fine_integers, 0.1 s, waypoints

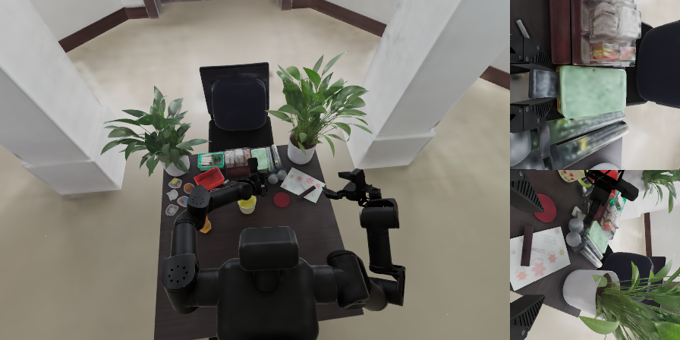R 478 -332 217, 63 52 -58, 63 -77 0, 108. L 639 -15 27, 61 -6 -79, 3 -99 10, 42. Camera -106 32 1323, 51 -2 -86, -4 -100 0
47838,-33207,21669,-23990,-8547,-12391,10780,63899,-1510,2745,28866,1022,9901,4177

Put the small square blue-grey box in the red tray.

47838,-33192,21668,-23983,-8525,-12386,10780,63938,-1519,2943,28869,1062,9916,2900
